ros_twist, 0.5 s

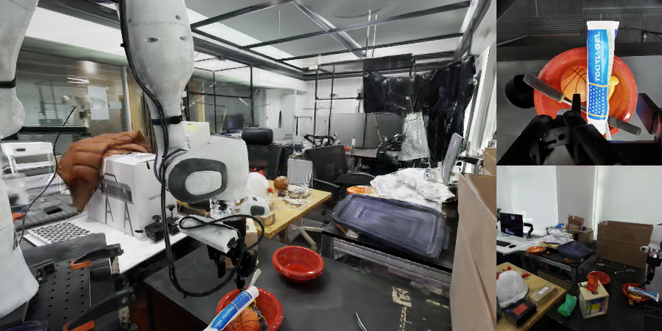R 429 -118 165, 0 0 -100, -31 95 0, 58. Camera 173 -567 551, 56 81 -20, 82 -57 -1

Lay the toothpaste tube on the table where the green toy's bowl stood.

twist: {linear: {x: -0.005, y: 0.004, z: -0.070}, angular: {x: 0.00, y: 0.00, z: 0.00}}
gripper: {position: 0.058}
